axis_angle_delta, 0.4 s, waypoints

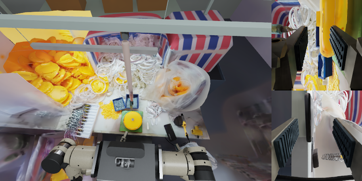R 126 -417 16, 90 44 0, 0 0 100, 39. L 202 61 60, 94 -35 2, 1 -1 -100, 26. Camera 33 -43 1219, 48 3 -88, 6 -100 0

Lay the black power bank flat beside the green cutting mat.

right position: 4.7 2.3 -1.2; rotation: -0.03 0.99 -0.12 0.1; gripper: 3.2
left position: 0.0 0.0 0.0; rotation: 0.97 0.09 0.22 0.1; gripper: 2.5
